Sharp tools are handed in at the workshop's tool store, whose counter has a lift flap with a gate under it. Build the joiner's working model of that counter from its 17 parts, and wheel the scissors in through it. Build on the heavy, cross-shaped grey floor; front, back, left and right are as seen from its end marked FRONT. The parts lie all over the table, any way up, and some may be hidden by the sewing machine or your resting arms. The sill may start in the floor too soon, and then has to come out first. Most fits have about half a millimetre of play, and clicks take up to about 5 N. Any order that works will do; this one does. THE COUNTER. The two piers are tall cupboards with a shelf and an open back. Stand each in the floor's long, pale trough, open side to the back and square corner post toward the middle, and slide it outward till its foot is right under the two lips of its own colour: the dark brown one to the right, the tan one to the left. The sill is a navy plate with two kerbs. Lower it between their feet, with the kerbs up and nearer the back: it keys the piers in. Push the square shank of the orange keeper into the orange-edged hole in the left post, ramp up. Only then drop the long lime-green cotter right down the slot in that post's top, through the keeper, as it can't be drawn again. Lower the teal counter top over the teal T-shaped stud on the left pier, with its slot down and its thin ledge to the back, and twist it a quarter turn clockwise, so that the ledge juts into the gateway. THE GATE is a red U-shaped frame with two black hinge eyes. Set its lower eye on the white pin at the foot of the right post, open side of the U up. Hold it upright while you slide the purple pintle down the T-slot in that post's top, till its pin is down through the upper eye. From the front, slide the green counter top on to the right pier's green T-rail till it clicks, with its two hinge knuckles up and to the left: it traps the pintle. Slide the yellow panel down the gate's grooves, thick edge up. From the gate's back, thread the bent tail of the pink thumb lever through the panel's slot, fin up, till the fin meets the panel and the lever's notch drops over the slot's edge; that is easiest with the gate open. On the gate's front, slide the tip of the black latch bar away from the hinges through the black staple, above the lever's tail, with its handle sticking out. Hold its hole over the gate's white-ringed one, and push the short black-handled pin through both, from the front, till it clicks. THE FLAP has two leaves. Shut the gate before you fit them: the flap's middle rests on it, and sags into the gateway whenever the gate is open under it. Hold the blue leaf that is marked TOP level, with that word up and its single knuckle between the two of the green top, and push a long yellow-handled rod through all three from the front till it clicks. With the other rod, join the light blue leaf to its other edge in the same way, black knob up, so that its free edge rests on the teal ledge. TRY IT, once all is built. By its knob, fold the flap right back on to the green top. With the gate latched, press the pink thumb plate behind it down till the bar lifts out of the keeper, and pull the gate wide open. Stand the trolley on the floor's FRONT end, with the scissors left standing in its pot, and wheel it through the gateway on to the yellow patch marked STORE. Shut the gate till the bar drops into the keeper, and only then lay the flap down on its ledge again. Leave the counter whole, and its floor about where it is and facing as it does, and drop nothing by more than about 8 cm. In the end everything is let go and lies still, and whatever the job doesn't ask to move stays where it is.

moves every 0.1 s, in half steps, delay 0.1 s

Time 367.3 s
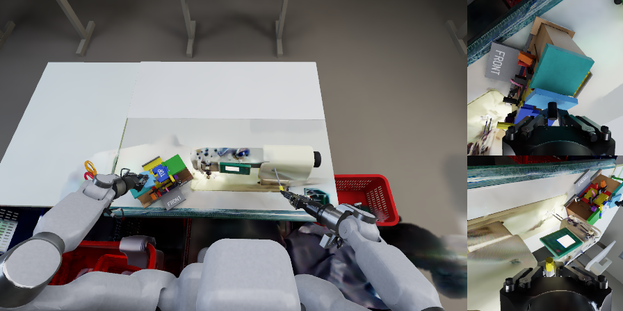C564 R539725323438553558427434482011e600626215 L406749348516584552416484552015e403620247

R365502482491488531490
R367502480489486531490
R371500480487486531490
R387500484490488525490
R401500483490490523490
